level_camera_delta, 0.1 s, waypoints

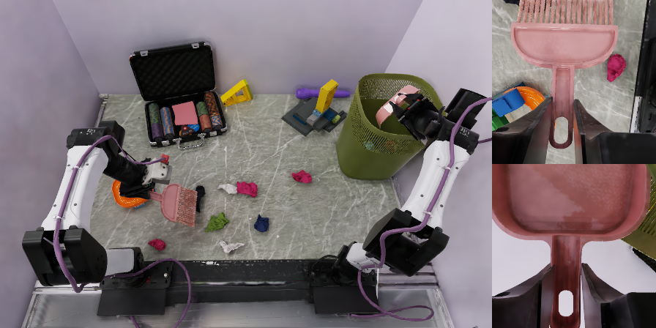R 427 585 561, -3 52 85, -66 63 -41, 26. L -253 760 369, 52 85 0, 0 -1 -100, 21. Camera 947, 2 85 52, 100 -3 0

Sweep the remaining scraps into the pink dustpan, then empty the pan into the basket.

R500500500500500501474 L501500500500500499479
